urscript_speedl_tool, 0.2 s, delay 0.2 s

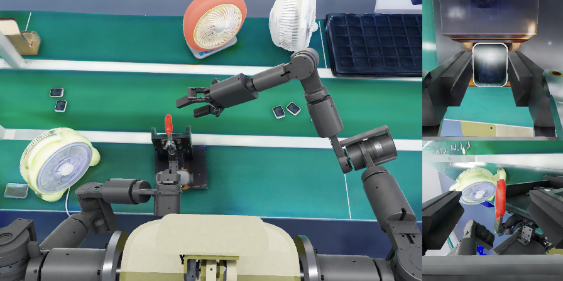R -53 922 484, -82 57 -4, 57 82 4, 65. L -99 1178 352, -3 96 28, 100 1 7, 36. Camera 1236, 1 92 39, 100 -1 0

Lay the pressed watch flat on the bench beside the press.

speedl(in_tool([0.000, 0.000, 0.000, 0.00, 0.00, 0.00]), a=5) # right
rq_move(33) # right
speedl(in_tool([-0.013, 0.078, -0.092, -0.35, -0.10, 0.04]), a=5) # left
rq_move(171) # left
